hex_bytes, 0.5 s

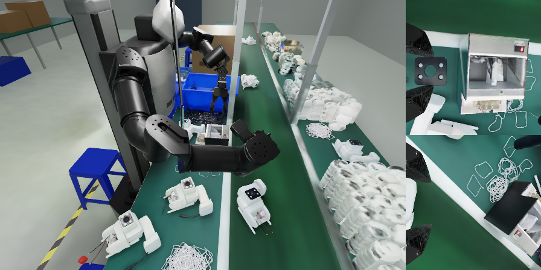R 169 634 592, -10 86 50, 81 -22 54, 64. L 91 650 1009, -9 94 -34, -99 -6 9, 44. Camera 819, 0 62 78, 100 0 0

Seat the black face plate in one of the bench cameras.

93783F82E72A90C76A4D791383C78983699573D974
